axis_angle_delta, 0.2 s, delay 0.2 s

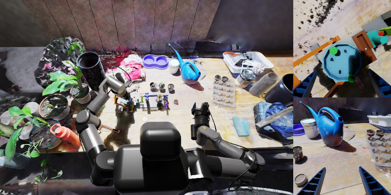R 424 -379 170, 93 -21 -31, -21 -98 3, 59. L 514 167 115, 21 -14 -97, -49 -87 2, 88. Camera -89 27 1154, 51 -2 -86, -3 -100 1

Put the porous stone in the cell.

right position: 0.0 0.0 0.0; gripper: 5.9
left position: -6.6 -0.2 5.0; rotation: -0.23 0.18 0.96 25.6; gripper: 8.8
